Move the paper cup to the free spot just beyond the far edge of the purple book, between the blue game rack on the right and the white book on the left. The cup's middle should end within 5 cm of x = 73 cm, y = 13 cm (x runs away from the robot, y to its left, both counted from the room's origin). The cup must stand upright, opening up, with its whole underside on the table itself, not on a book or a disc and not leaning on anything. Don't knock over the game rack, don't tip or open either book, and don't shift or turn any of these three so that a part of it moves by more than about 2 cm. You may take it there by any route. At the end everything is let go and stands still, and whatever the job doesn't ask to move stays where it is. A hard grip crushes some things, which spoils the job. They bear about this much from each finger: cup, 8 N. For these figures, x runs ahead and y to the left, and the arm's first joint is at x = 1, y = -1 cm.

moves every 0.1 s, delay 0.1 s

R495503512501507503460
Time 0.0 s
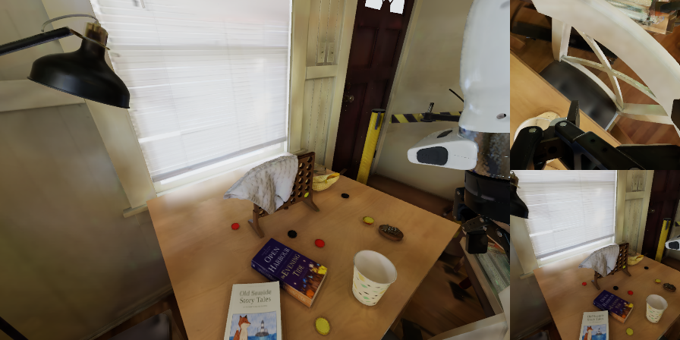C528 R577570290526596487477493403087e672465288

R491506524502514505460
R489511537503518506460
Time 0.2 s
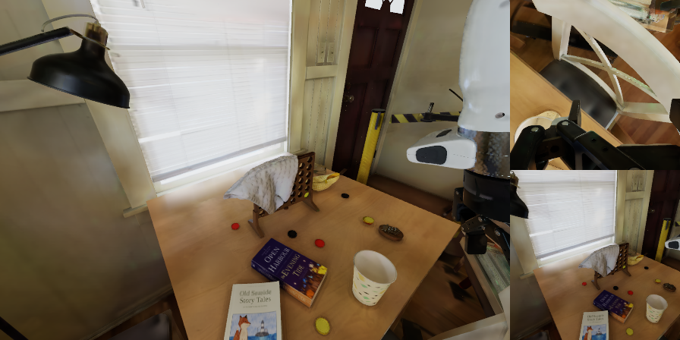C528 R576570291524596486475493403080e672465288

R491515544503519506465
R493518547503519506476
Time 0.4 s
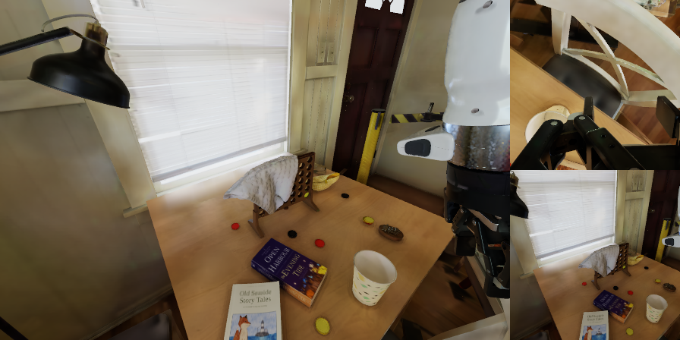C528 R573572297519597485465492407054e672465287

R496515536503514504486
R499517536503513504500
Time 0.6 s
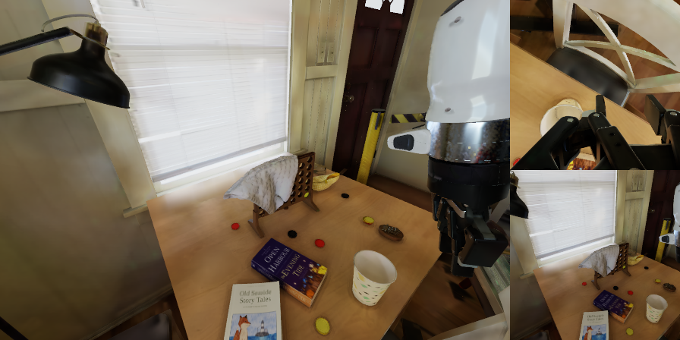C528 R572574304514598484458491410040e671465287

R499520537504514504500
R500523543504516505500
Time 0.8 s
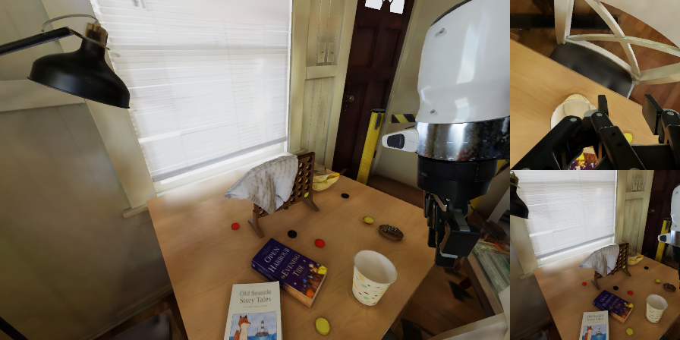C528 R571576308511598484453491412040e670464287

R502519534503512503500
R504522533503512503500
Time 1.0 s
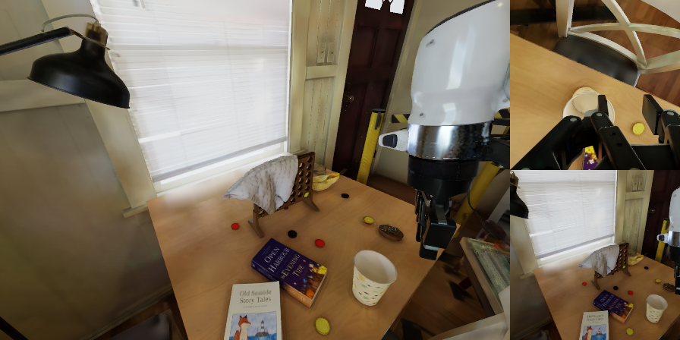C528 R571580314508598484447490416040e669464287

R504525534504513504500
R505529539504515504500
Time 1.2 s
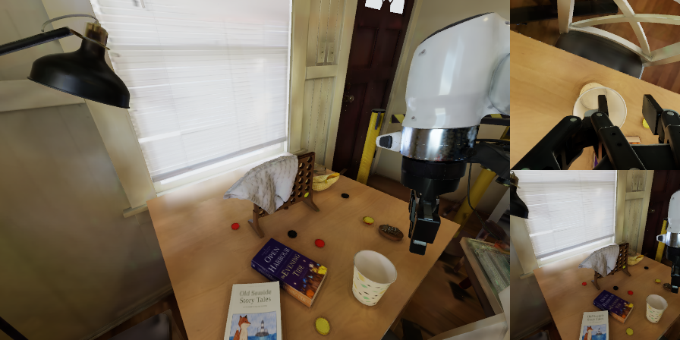C528 R571582318504599484443490419040e668464288

R506524531503512503500
R507526528503512503500
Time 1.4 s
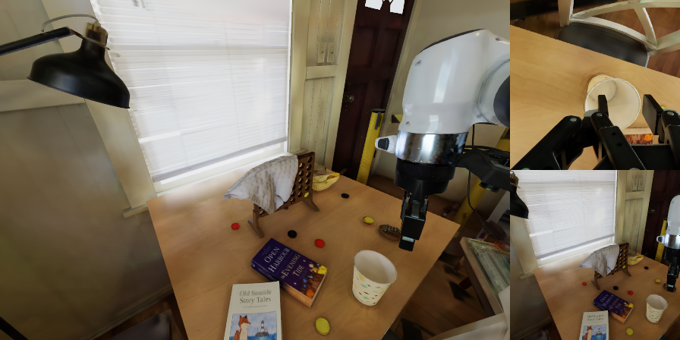C528 R571586323501599485438489423040e666463288

R506527525503512503500
R506527523503512503500
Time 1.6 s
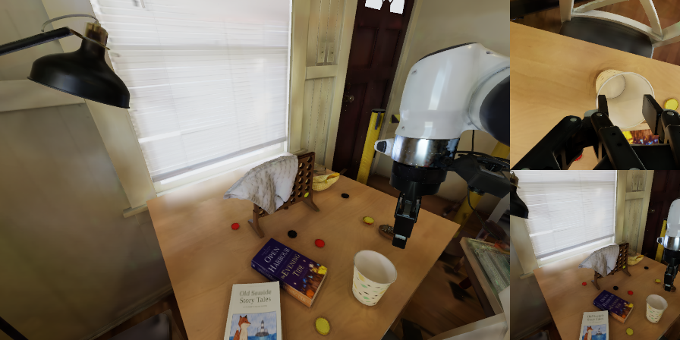C528 R571590327498599486434489426040e664463289

R506526521502511502500
R505522517502510502500
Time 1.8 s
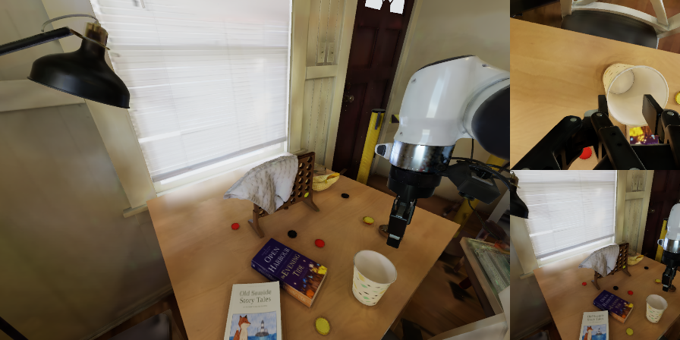C528 R572594330496599488431489429040e662463291

R503515512501508501500
R502512508501509502500
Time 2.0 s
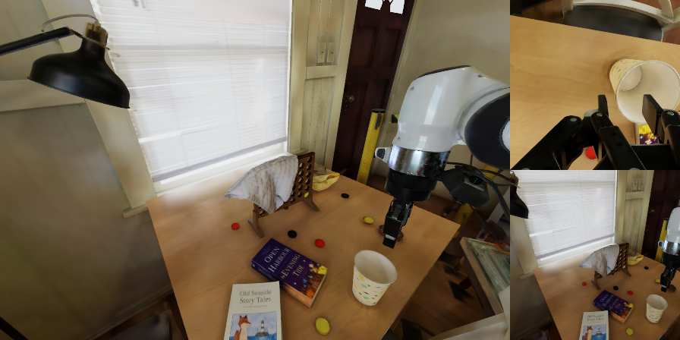C528 R573597332495599489428489431040e660462292

R502511507501509503500
R502511506501510503500
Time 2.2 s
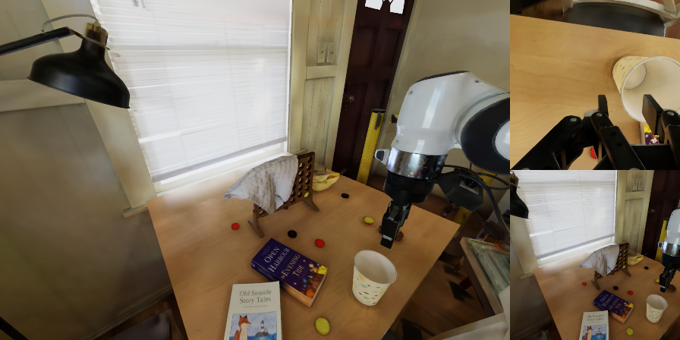C528 R572598333494599490427489433040e659462292

R503511505500510503500
R503511504500510503500
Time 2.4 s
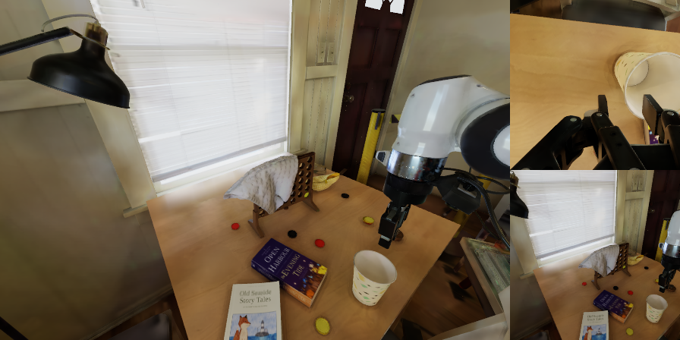C528 R572599334493599491424488436040e658462293

R502510504500510503500
R503509504500509503500
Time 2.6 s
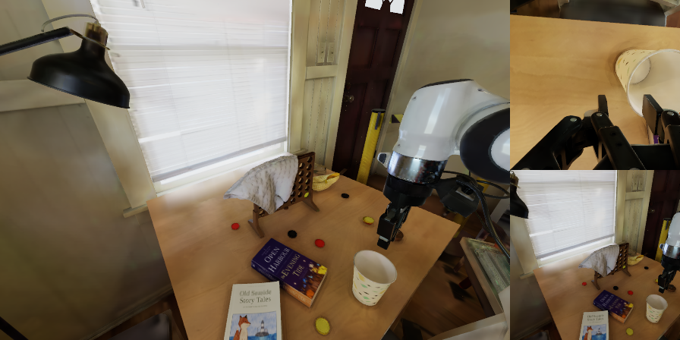C528 R572600334491599491423488438040e657462293

R503507503500507502500
R503504502500505502500
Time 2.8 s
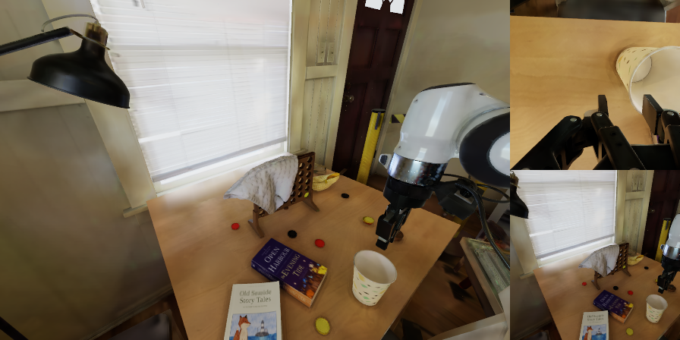C528 R572602335490599492421487440040e657462294

R502502502500504501500
R502501501499504501500
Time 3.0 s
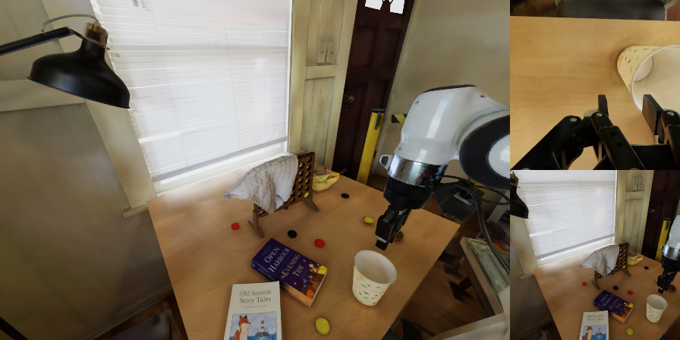C528 R572602335490599492421487441040e656462294

R502501501499503501500
R502501501499503501500
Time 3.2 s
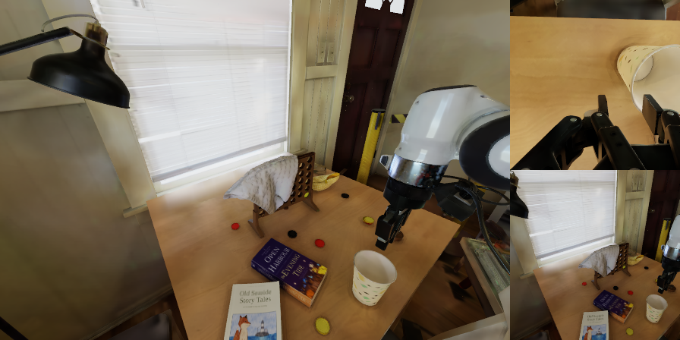C528 R572602335489599492420487441040e656462294

R502501501
R502501500
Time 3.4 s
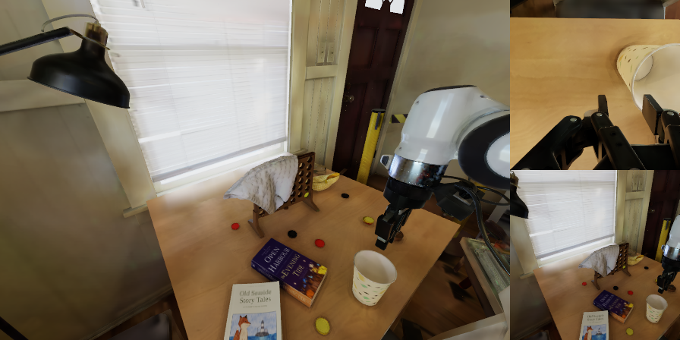C528 R573602335489599492419486443040e656462294

hold
hold
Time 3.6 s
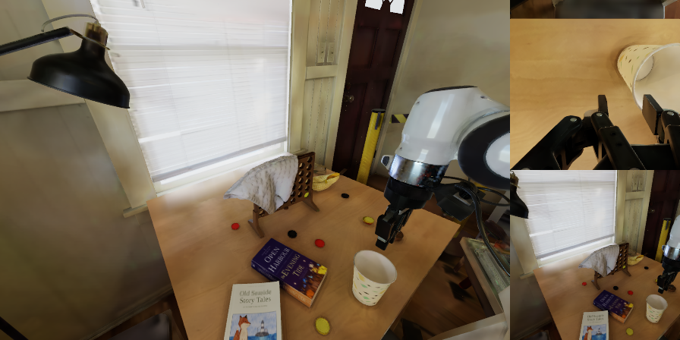C528 R573603335489599491419486443040e656462294

hold
hold
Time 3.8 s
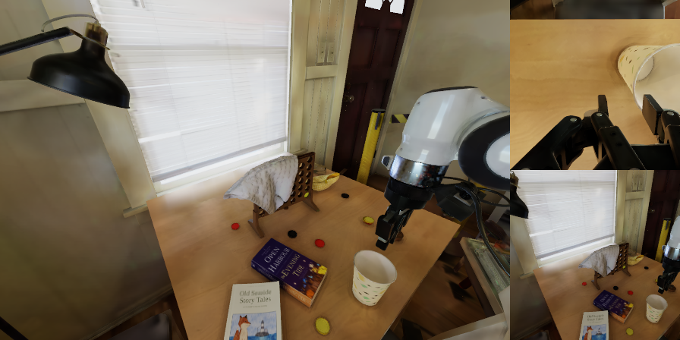C528 R573603335488599491419486443040e656462294

hold
R496501493
R492502486
R491504484
R491506483
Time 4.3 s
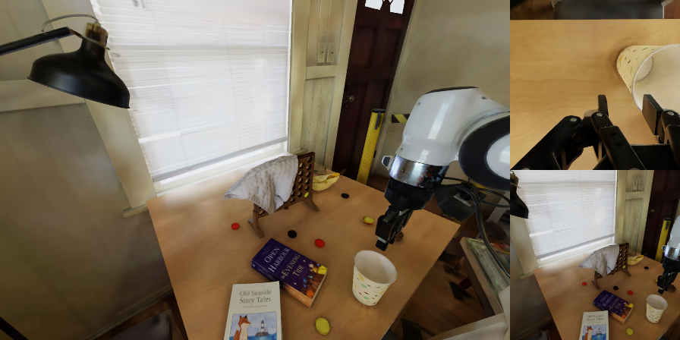C528 R572603334488599491419485443040e656462294

R492514486
R492522489
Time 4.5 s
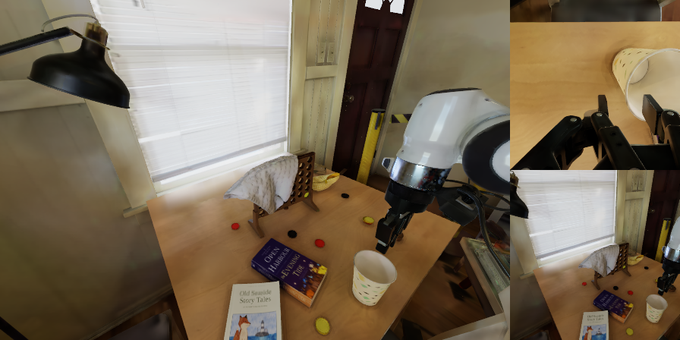C528 R572603333488599492419485443040e656462294

R493526491
R493528492
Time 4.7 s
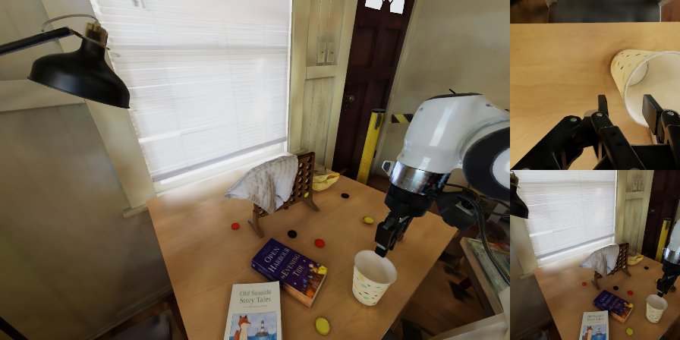C528 R571606332487599492418485444040e653462296

R494524493
R494520494
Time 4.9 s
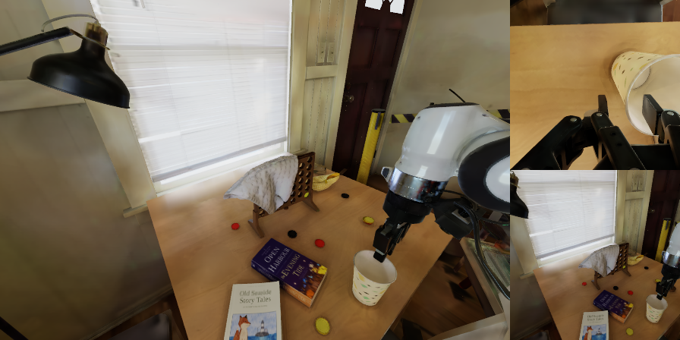C528 R571609331488599492418485445040e650462297

R494515495
R493511495
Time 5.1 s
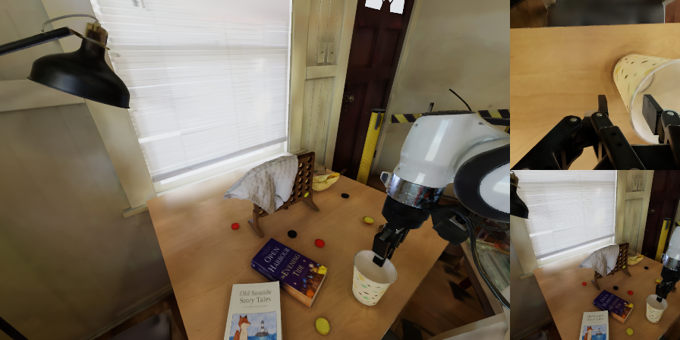C528 R571612331488599492418486445040e646462299

R493507496500497500468
R493505496500497500468
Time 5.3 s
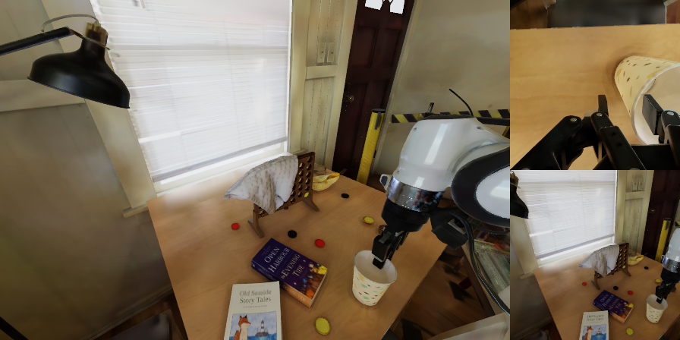C528 R571614331488599492418486445037e645462299

R493503496500497500470
R493502496500497500481
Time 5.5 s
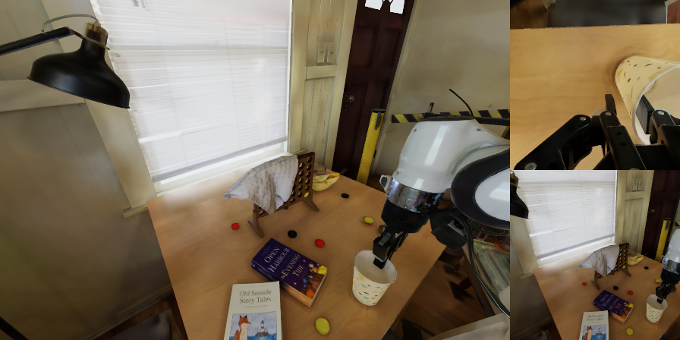C528 R571614331488599493418486445021e644462300

R493501496499497500491
R493502496
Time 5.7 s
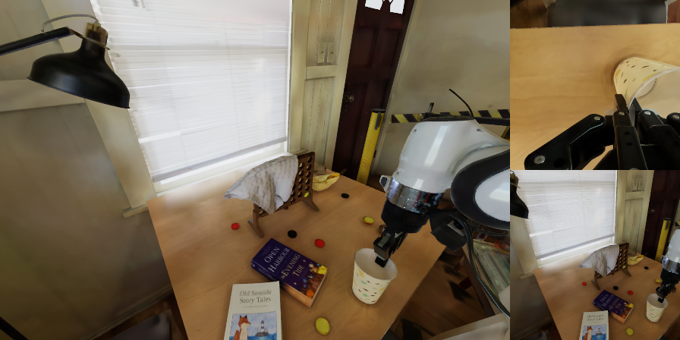C528 R571614331488599493418486445007e644462300

R494502497
R496502498
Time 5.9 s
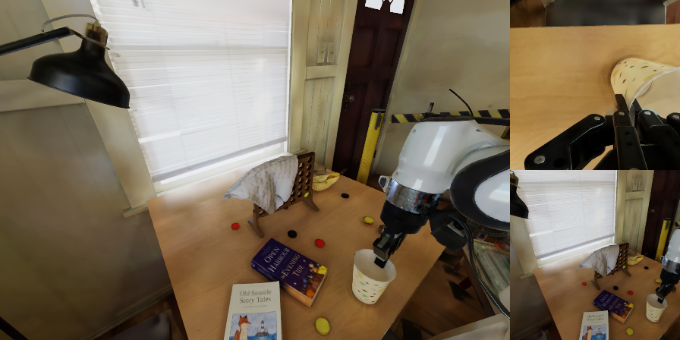C528 R570614330488599492418486444007e643462300

R498501499
hold
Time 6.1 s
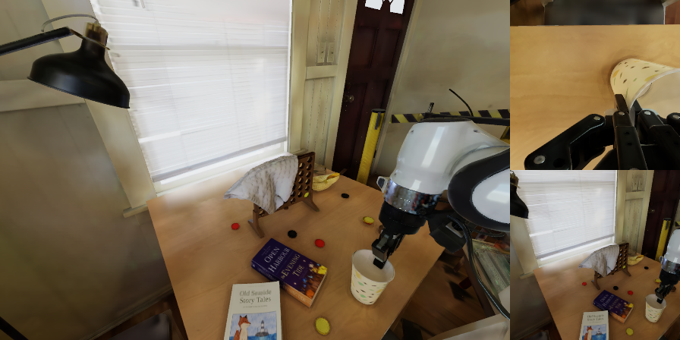C528 R569614330488599492419486443007e643463300

hold
hold
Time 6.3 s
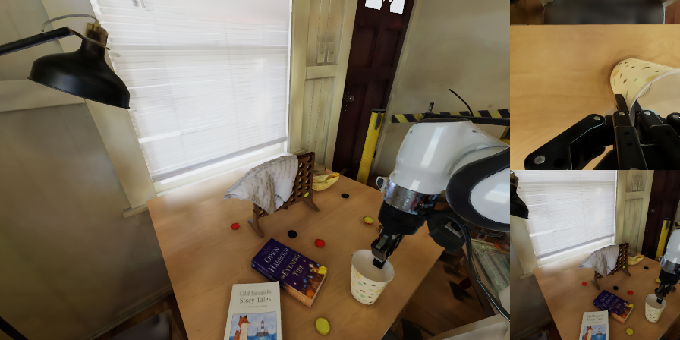C528 R569614330488599492419486443007e642463300

R498500497498500503500
R495500495495500506500
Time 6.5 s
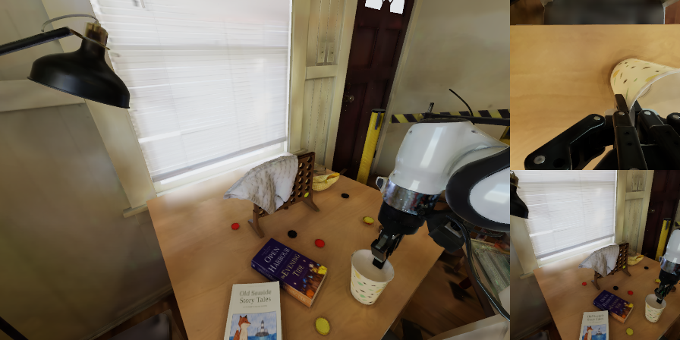C528 R569614330488599491419485443007e642463301

R492498494494500509500
R490496495494500510500
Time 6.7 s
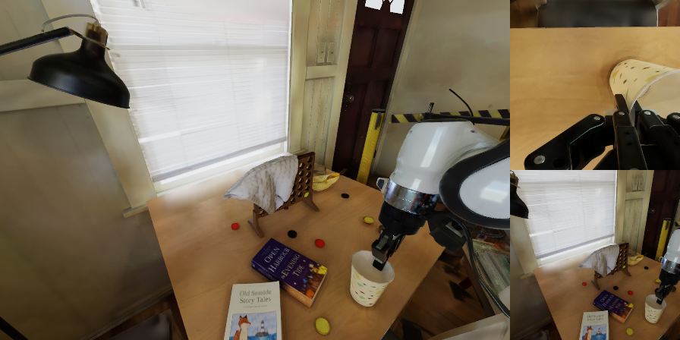C528 R568615328484598487420479444007e642463301

R488490495495500509500
R486484494496500508500
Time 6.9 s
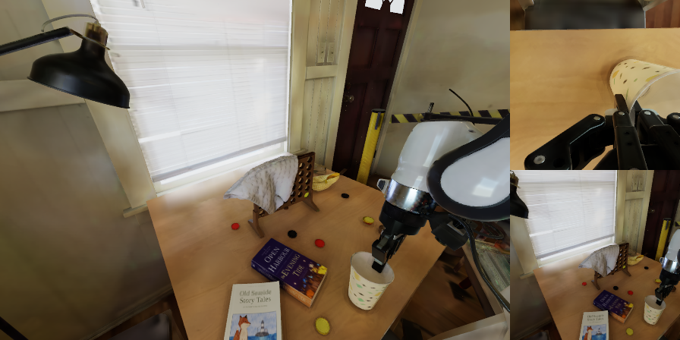C528 R566614327479596484421473445007e642463301

R485474492499500504500
R484465489501500500500
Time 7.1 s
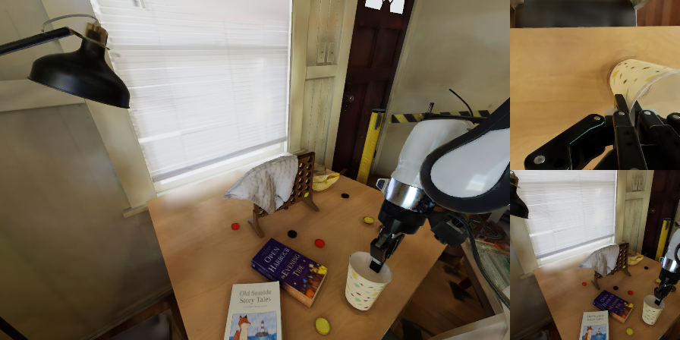C528 R564613326477596482422471445007e642463301

R486460489504500496500
R489458490506501494500
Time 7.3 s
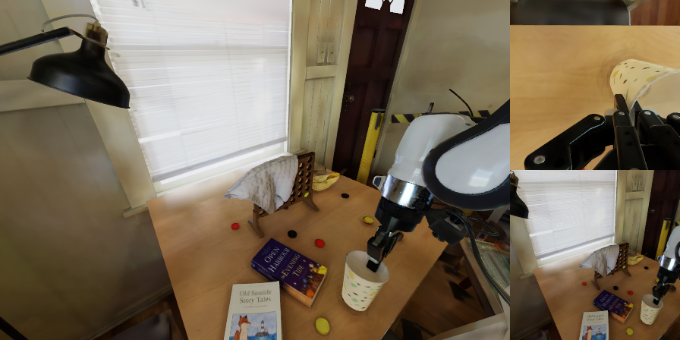C528 R560608324478596482422472443007e645462300

R495464495507502493500
R500471500507503493500
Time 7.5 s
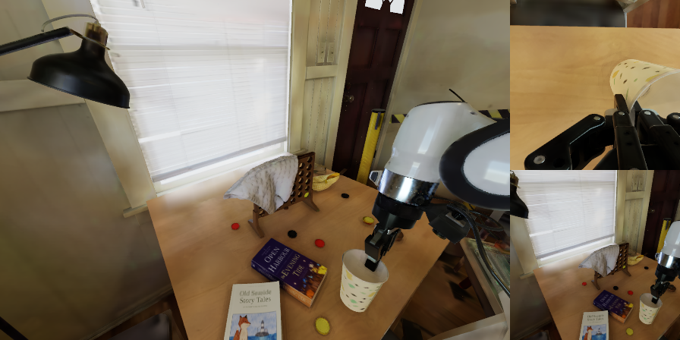C528 R557603321481597484422476442007e649462297

R505482504506503495500
R507489506504503496500
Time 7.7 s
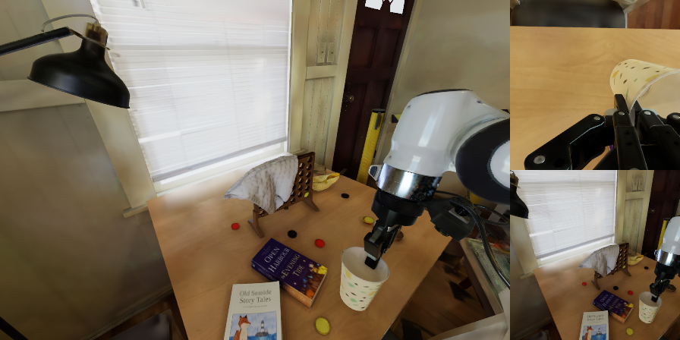C528 R557600321483598486422478442007e651462296

R508494507503503497500
R508495507503503498500
